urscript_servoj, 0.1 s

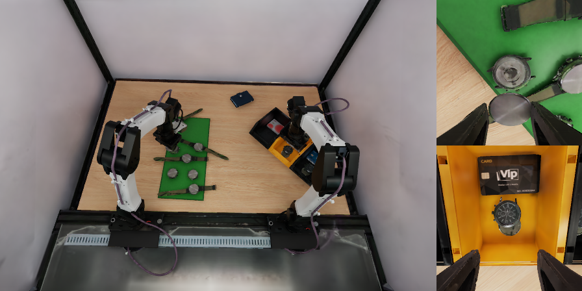R joints 3 95 71 -59 9 48, 319 -316 107, 14 -15 -98, -72 -69 1, 53. L joints -17 107 75 -60 0 16, 314 205 60, -2 1 -100, -56 -83 0, 39. Camera -203 19 972, 50 -2 -87, 1 -100 3
servoj([0.0439, 1.6512, 1.2317, -1.0302, 0.1579, 0.8419]) # right
rq_move(111) # right
servoj([-0.2964, 1.8626, 1.3057, -1.0403, 0.0072, 0.2818]) # left
rq_move(149) # left

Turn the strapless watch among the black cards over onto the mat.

servoj([0.0112, 1.6869, 1.1536, -0.8924, 0.1352, 0.8129]) # right
rq_move(110) # right
servoj([-0.3088, 1.9148, 1.3226, -1.0082, 0.0094, 0.2662]) # left
rq_move(165) # left
